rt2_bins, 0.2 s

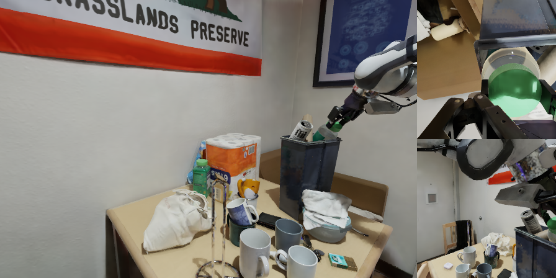R 599 -367 412, 55 -20 -81, 34 94 0, 60. Camera 268 577 526, 77 -61 -20, -62 -78 1

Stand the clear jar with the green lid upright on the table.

0 114 131 153 128 128 128 198
